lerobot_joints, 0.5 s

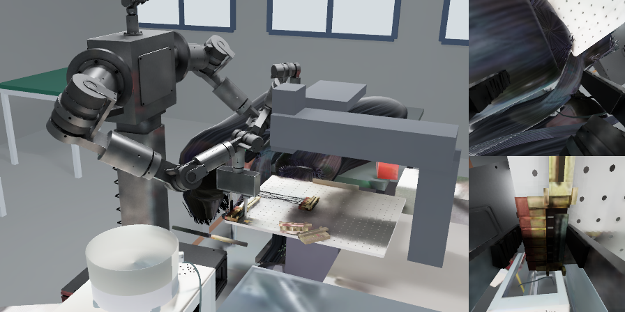R joints 143 -104 -133 -48 23 104 -24, 334 24 16, 0 -1 -100, 99 -14 0, 53. L joints 49 59 -76 -110 -44 143 -1, 419 537 183, 0 0 -100, -69 -72 0, 96. Camera 933 -1679 899, -32 88 -34, 94 34 0
{"right_j1.pos": 143.4, "right_j2.pos": -104.0, "right_j3.pos": -133.2, "right_j4.pos": -48.2, "right_j5.pos": 22.6, "right_j6.pos": 103.7, "right_j7.pos": -23.9, "right_grip.pos": 55, "left_j1.pos": 49.0, "left_j2.pos": 59.2, "left_j3.pos": -75.8, "left_j4.pos": -110.3, "left_j5.pos": -44.3, "left_j6.pos": 142.7, "left_j7.pos": -1.4, "left_grip.pos": 100}

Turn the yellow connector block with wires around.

{"right_j1.pos": 144.7, "right_j2.pos": -104.7, "right_j3.pos": -131.1, "right_j4.pos": -50.4, "right_j5.pos": 21.7, "right_j6.pos": 107.5, "right_j7.pos": -18.3, "right_grip.pos": 42, "left_j1.pos": 49.0, "left_j2.pos": 59.2, "left_j3.pos": -75.8, "left_j4.pos": -110.3, "left_j5.pos": -44.3, "left_j6.pos": 142.7, "left_j7.pos": -1.4, "left_grip.pos": 100}
